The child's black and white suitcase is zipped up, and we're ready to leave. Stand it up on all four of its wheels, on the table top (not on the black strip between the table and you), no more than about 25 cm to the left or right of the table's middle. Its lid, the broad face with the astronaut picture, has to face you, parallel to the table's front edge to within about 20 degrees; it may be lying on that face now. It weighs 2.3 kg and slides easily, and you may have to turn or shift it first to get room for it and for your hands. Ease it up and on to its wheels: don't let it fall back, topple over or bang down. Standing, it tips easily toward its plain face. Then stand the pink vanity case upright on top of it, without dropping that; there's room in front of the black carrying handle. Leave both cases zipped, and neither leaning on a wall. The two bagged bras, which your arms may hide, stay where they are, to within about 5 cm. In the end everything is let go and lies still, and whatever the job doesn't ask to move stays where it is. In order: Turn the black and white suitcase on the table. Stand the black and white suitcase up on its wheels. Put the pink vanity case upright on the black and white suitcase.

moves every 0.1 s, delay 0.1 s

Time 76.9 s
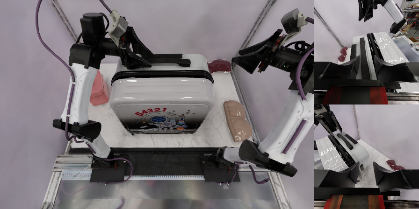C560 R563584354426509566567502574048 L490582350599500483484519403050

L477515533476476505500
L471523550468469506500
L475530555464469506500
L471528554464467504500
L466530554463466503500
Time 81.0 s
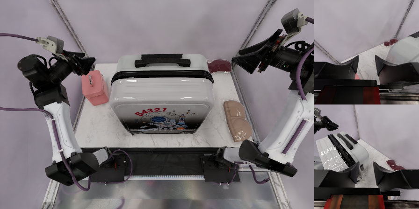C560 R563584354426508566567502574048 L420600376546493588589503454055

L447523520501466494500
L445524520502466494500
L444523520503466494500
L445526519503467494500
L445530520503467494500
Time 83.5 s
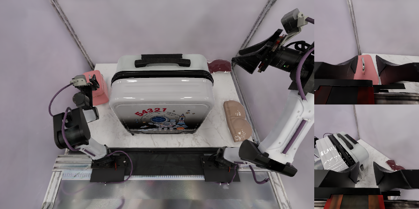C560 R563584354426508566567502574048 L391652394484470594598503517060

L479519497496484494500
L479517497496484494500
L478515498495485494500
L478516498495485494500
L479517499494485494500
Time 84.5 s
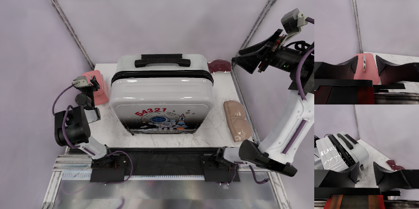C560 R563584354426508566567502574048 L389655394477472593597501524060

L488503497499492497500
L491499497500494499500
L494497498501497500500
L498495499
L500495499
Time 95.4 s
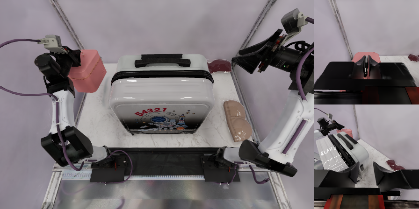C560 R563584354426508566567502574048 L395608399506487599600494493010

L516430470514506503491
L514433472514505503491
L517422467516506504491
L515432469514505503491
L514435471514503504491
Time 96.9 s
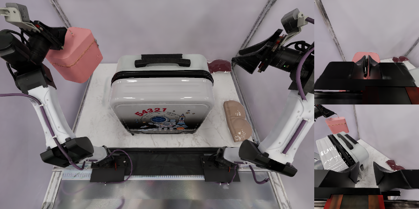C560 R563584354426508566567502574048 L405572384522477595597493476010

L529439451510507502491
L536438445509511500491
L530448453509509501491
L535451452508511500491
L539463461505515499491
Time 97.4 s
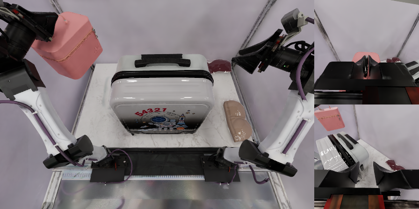C560 R563584354426508566567502574048 L414554371532471590594497465010

L545467464505518498491
L540473470505516499491
L544478473505518499491
L547476473506519499491
L541476474508515500491
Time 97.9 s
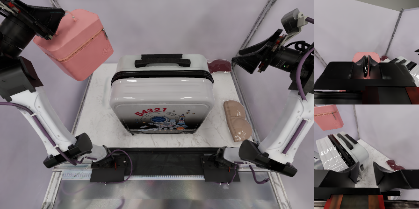C560 R563584354426508566567502574048 L426549366549471582585493447010

L543474471509516500491
L544473468509517500491
L537474471510514500491
L540475468509516500491
L539478468508516499491
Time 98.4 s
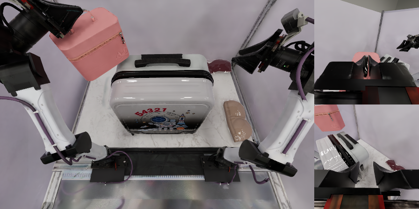C560 R563584354426508566567502574048 L442546361567470568569493428010

L533479471508513499491
L536480468508515498491
L536480467508516498491
L528480470508513498491
L531481468507515498491
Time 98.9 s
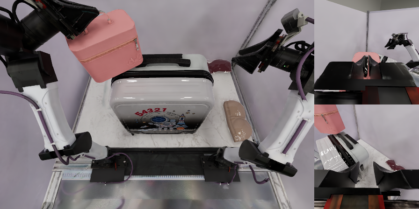C560 R563584354426508566567502574048 L457545356581470550551494414010

L532482467506516497491
L526482470506512497491
L529484466505515497491
L526484466505514497491
L523484469505512496491
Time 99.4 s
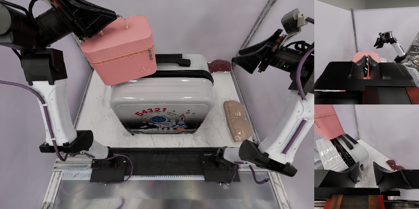C560 R563584354426508566567502574048 L469544349590470531531495405010

L522485469505511496491
L517485472504509495491
L514485474505508495491
L513485476504507495491
L508486482503504495491
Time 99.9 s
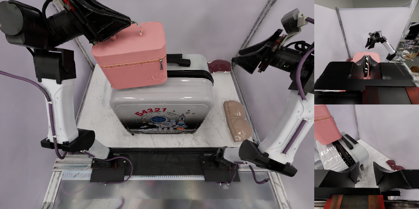C560 R563584354426508566567502574048 L479544342595470513513496401010

L506487485502502495491
L504486485502501495491
L503485483503501495491
L503485482503502495491
L503485483503502495491
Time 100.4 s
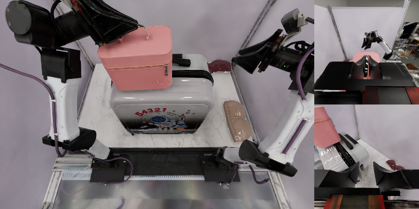C560 R563584354426508566567502574048 L484545339595471506505496400010

L502485485503501495491
L499485486503499495491
L497484487503498495491
L495484487503497495491
L495484488503497495491
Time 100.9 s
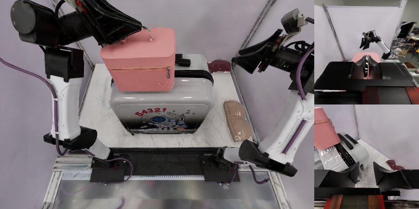C560 R563584354426508566567502574048 L486545338596471503502496400010

L495486489502497495491
L496487490502497495491
L496488492501497495491
L496488492501497495491
L496491495501498496491
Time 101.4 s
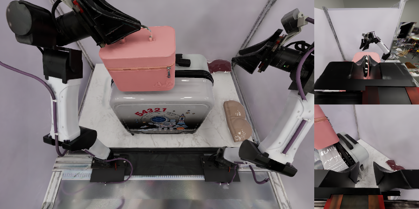C560 R563584354426508566567502574048 L485543336595469503502497400010

L498495499
L500500505
L502504510
L503506511497499501491
L502505509
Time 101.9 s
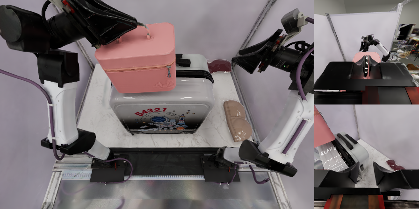C560 R563584354426508566567502574048 L484540333594466503504500400010

L502504508
L502504507
L502504506
L501502504
hold
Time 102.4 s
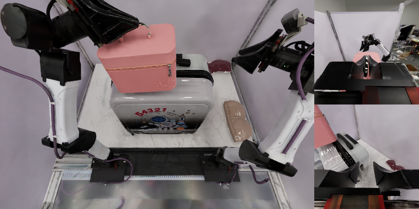C560 R563584354426508566567502574048 L485541336594467505504497400010

L499498496
L498497494
L498496494
L498496494
L499496494
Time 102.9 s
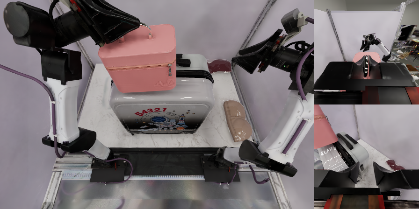C560 R563584354426508566567502574048 L485542336594467505504496400010

L499498496
hold
hold
hold
L505507497500501503491
L509513494500501505491
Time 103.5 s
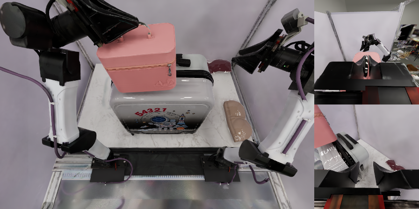C560 R563584354426508566567502574048 L484541335594467505504498400010

L508512494500501505491
L508514494499500506491
L506514495500499506491
L506514494501499506491
L504509493501500504491
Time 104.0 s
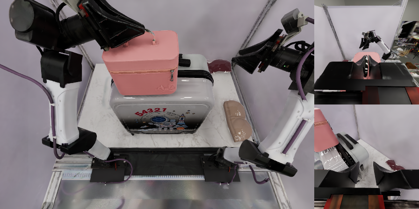C560 R563584354426508566567502574048 L488546335596472505504496400010

L502507493502500504491
L502505492502500503491
L503506490503501504491
L504508492502502504491
L504510493502502504491
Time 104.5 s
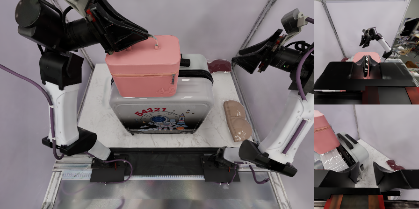C560 R563584354426508566567502574048 L490549335597476507506496400010

L503508496501502503491
L503508497501502503491
L503508498500503503491
L502508497499503503491
L502508497499503503491
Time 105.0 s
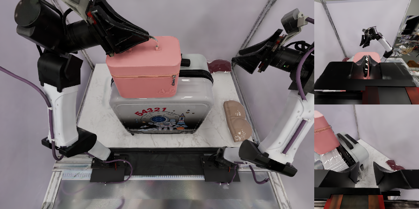C560 R563584354426508566567502574048 L490549334597477507507499400010

L502508497499503503491
L502508498499503503491
L502507498498503503491
L502507499498503503491
L502507499498503503491
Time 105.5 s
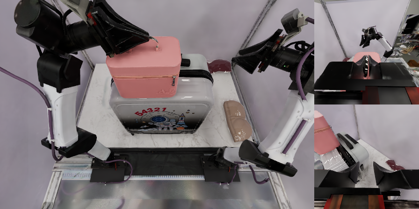C560 R563584354426508566567502574048 L490549334597477507507500400010

L502506500498503502491
L502506502498502502491
L502505504
L502504505
L502504505
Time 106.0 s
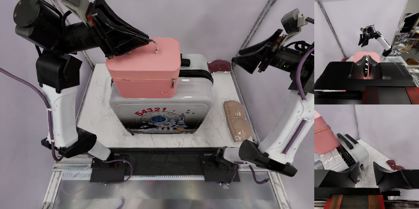C560 R563584354426508566567502574048 L490550332598479504504500400010

L502504505
L502503505
L502503505
L502503505
L502503505
L502503505
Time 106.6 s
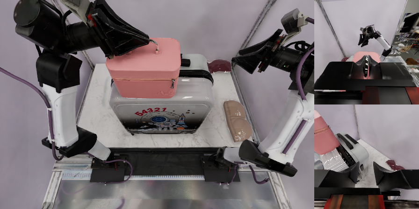C560 R563584354426508566567502574048 L490550332598479504504500400010

L501503504
L501503504
L501503505498500500540
L502503504498500500540
L502503504498500500540
L499496496501500499510
L495489488504500498505
L494487486505500497500
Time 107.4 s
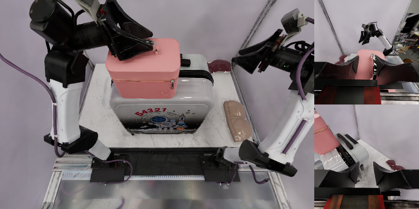C560 R563584354426508566567502574048 L492554337598482505504494400054

L494488486505500497500
L495490489504500498500
L496492492503500498500
L490491497501500496500
L483489501500500494500
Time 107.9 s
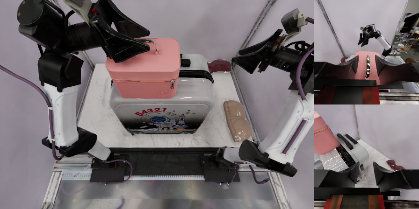C560 R563584354426508566567502574048 L490550333598479504504499400055

L470486502499498493500
L461482499501497493500
L465484495502498494500
L465488496503495497500
L466492500503491499500
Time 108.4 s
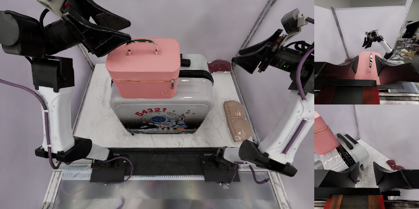C560 R563584354426508566567502574048 L478545335595470512512498401055

L464495509502485500500
L466498514500483500500
L469501519498482500500
L472503523496483499500
L480505524495487499500
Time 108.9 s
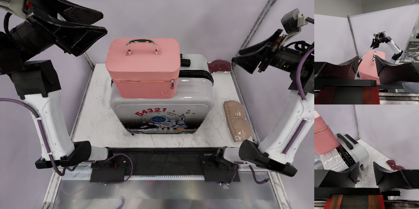C560 R563584354426508566567502574048 L463540336589467531534507406055

L483507527493488499500
L484508528493488498500
L483507528494487498500
L484506526495487498500
L487505521496490498500
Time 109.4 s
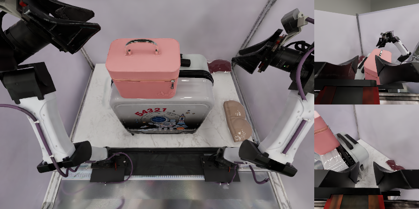C560 R563584354426508566567502574048 L459542340585468541544503410055

L488505518496491499500
L489506518496491499500
L489507518496491499500
L489507518496491499500
L490507516497492499500
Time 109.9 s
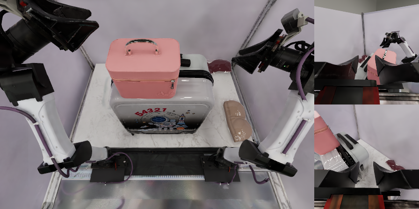C560 R563584354426508566567502574048 L456543344582469548551500414055

L491505514497494500500
L493504511498495500500
L494504510498496500500
L495504511498497500500
L495504511498497499500
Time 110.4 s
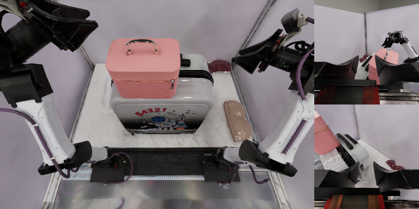C560 R563584354426508566567502574048 L455543345580469551554500416055

L495504510498497499500
L496503509
L497503507
L499503505
L499502504
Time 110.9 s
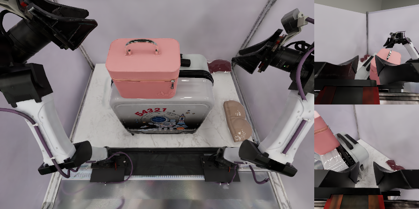C560 R563584354426508566567502574048 L454544346578469554556499417055

L500502502
hold
hold
hold
L501499498
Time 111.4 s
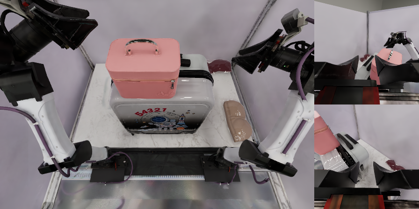C560 R563584354426508566567502574048 L454544348578470555557497418055

L501499498
L501499498
L501499498
L501499498
L501499498
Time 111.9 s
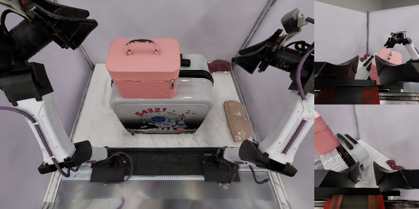C560 R563584354426508566567502574048 L454545348578470555557497418055

L501499498
L501499498
L501499498
L501499498
hold
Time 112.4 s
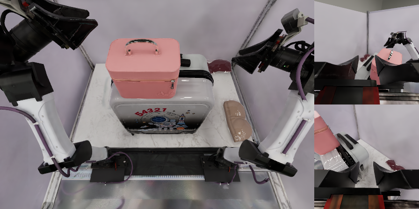C560 R563584354426508566567502574048 L454544348578470554557498418055

hold
hold
hold
hold
hold
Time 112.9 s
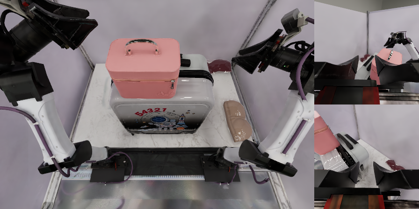C560 R563584354426508566567502574048 L454544348578470554557498418055

done
